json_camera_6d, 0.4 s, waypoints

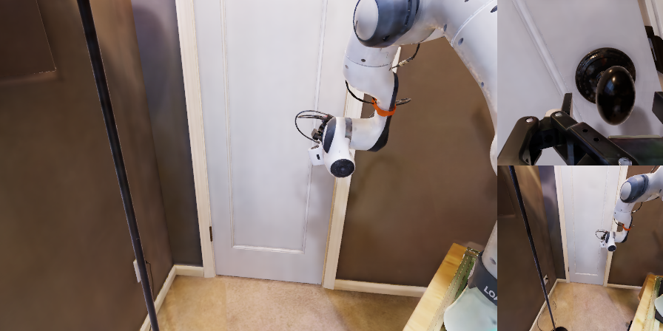R 324 -126 1115, 14 -40 91, 92 39 3, 80. Camera 1224, -1 -91 -40
{"arm": {"position": [0.324, -0.126, 1.115], "rotation": [0.362, -0.832, -0.420, 0.922, 0.386, 0.030], "gripper": 0.080}}

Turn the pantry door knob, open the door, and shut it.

{"arm": {"position": [0.326, -0.134, 1.109], "rotation": [0.358, -0.833, -0.422, 0.923, 0.384, 0.025], "gripper": 0.055}}
